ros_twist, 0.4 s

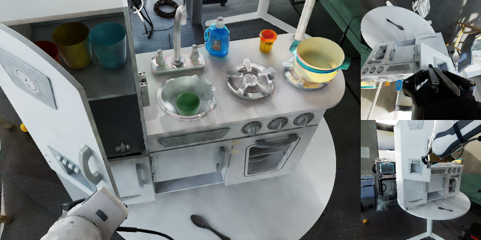R 509 15 484, 61 -28 -74, 45 89 3, 1. Camera 151 -1 1200, 54 -25 -81, -44 -90 -1

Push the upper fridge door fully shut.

twist: {linear: {x: 0.070, y: -0.093, z: -0.001}, angular: {x: -0.01, y: 0.01, z: 0.12}}
gripper: {position: 0.000}
